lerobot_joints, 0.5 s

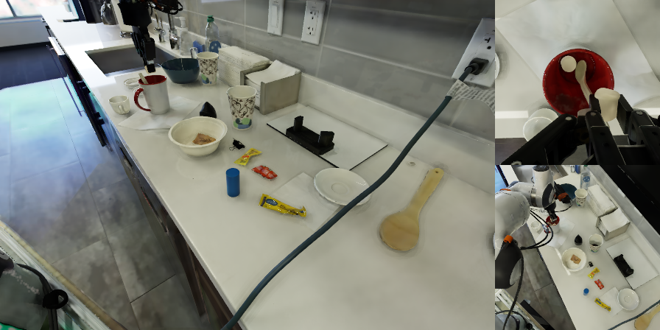R joints 0 19 25 -108 -11 124 -126, 571 239 157, 1 -2 -100, -38 -92 1, 18. Camera 80 -399 393, 66 40 -64, 51 -86 0
{"j1.pos": -0.3, "j2.pos": 18.6, "j3.pos": 25.5, "j4.pos": -108.1, "j5.pos": -11.2, "j6.pos": 123.9, "j7.pos": -126.2, "grip.pos": 21}

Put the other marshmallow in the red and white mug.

{"j1.pos": 1.5, "j2.pos": 25.0, "j3.pos": 25.7, "j4.pos": -100.6, "j5.pos": -13.1, "j6.pos": 121.6, "j7.pos": -129.2, "grip.pos": 21}
